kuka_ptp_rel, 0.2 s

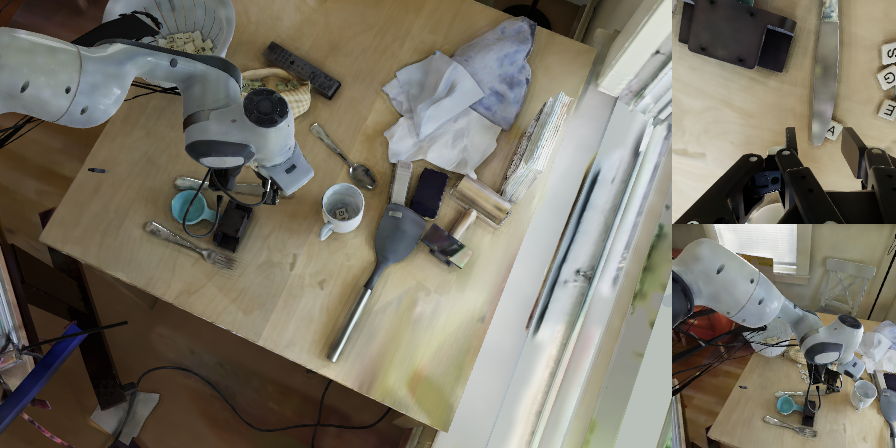R joints 1 41 -14 -97 11 135 10, 653 -129 74, -3 -1 -100, 44 90 -2, 40. Camera 572 -611 1395, 12 26 -96, 92 -39 1

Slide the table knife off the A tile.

PTP_REL {A1 0.46, A2 0.34, A3 0.43, A4 -2.67, A5 0.57, A6 3.09, A7 0.38}
GRIP(40.0)
